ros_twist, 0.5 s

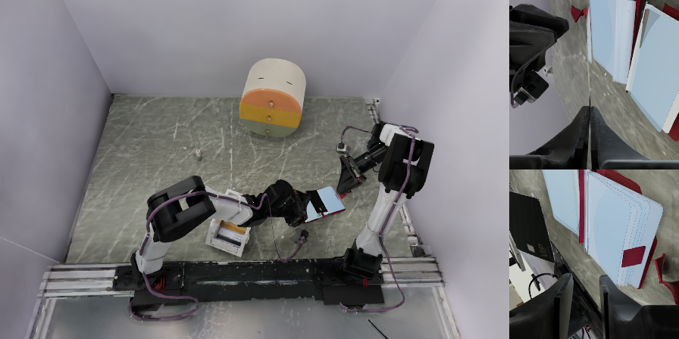R 268 -310 61, -25 74 -62, 20 -59 -78, 23. L 223 -189 78, 16 -88 -45, -15 43 -89, 0. Camera -175 35 938, 51 -5 -86, -3 -100 4

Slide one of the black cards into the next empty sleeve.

right_twist: {linear: {x: 0.014, y: 0.005, z: -0.013}, angular: {x: 0.00, y: 0.00, z: 0.00}}
right_gripper: {position: 0.024}
left_twist: {linear: {x: 0.007, y: -0.003, z: -0.011}, angular: {x: 0.00, y: 0.00, z: 0.00}}
left_gripper: {position: 0.000}
